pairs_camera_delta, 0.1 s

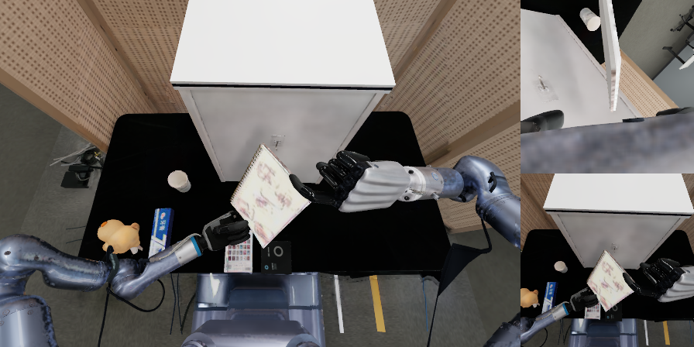R 89 -5 397, -74 -14 65, -67 21 -71, 81, tips -11 85 131, -18 151 143, -21 85 84, -35 80 71, -51 87 61. L -27 117 560, 69 -33 -65, 60 -25 76, 8, tips -16 106 102, -6 118 133, 6 84 83, 22 84 71, 39 90 64. Camera 891, 0 -38 -93

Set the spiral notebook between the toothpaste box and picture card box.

R: position x=+18 y=+7 z=+10 rotation rx=-4.1 ry=+0.5 rz=+4.8 grip=+14 thumb thumb_x=+0 thumb_y=-3 thumb_z=+2 index index_x=+1 index_y=+4 index_z=+0 | L: position x=-17 y=+17 z=+13 rotation rx=-5.3 ry=-3.5 rz=-2.9 grip=-8 thumb thumb_x=+0 thumb_y=+0 thumb_z=+0 index index_x=+0 index_y=+0 index_z=+0
